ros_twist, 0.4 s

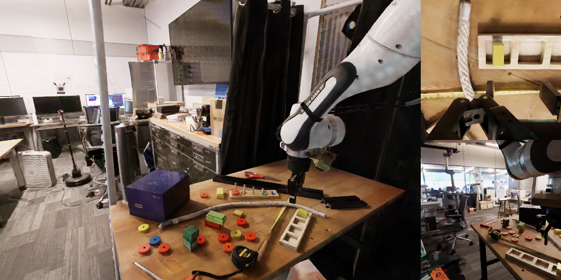R 423 -209 84, 0 0 -100, -17 99 0, 54. Camera 132 481 487, 71 -66 -25, -69 -72 -3

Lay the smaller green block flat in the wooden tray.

twist: {linear: {x: 0.220, y: 0.329, z: 0.030}, angular: {x: 0.01, y: 0.00, z: -0.12}}
gripper: {position: 0.054}
